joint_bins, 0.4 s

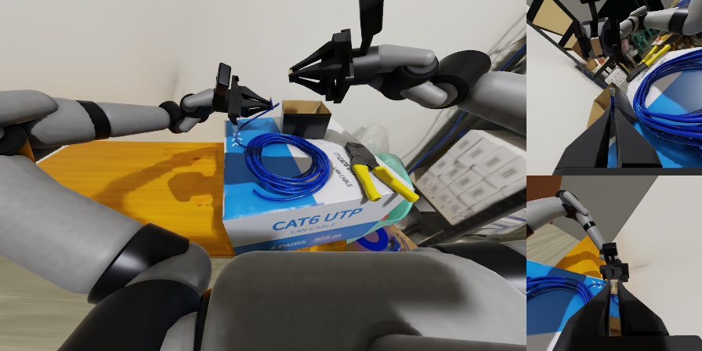R joints 42 119 94 -127 96 -10 -41, 410 2 423, 11 99 -11, 81 -3 58, 10. L joints 38 136 56 -112 92 -59 -53, 462 55 345, -10 -99 -6, -70 11 -70, 5. Torso joints 480. Base. Camera 63 63 486, 71 1 -71, 1 -100 0

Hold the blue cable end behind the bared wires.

131 143 126 129 124 109 142 16 128 121 128 113 132 135 145 2 128 128 128 128
